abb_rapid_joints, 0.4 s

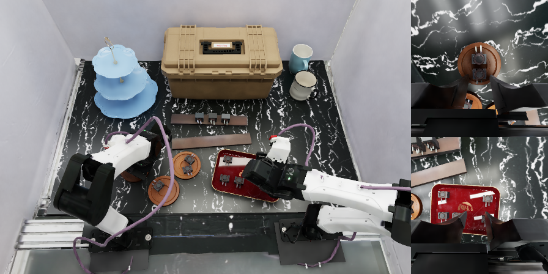R joints 62 62 36 -43 43 65, 181 -167 84, 73 -11 -68, -19 -98 -4, 47. L joints -25 89 48 -52 -35 -94, 239 262 33, 21 53 -82, 93 -37 0, 54. Camera -164 50 946, 49 -3 -87, -5 -100 0
T_ROB_R: MoveAbsJ [62.1,62.0,35.6,-43.3,43.2,64.9], vmax, fine, tool0;
T_ROB_R: g_MoveTo 46.9;
T_ROB_L: MoveAbsJ [-24.9,89.1,48.3,-52.2,-34.5,-93.7], vmax, fine, tool0;
T_ROB_L: g_MoveTo 54.3;

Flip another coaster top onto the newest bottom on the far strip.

T_ROB_R: MoveAbsJ [68.5,59.4,31.8,-52.6,46.2,77.9], vmax, fine, tool0;
T_ROB_R: g_MoveTo 47.1;
T_ROB_L: MoveAbsJ [-24.9,89.0,48.3,-52.2,-34.5,-93.7], vmax, fine, tool0;
T_ROB_L: g_MoveTo 55.0;
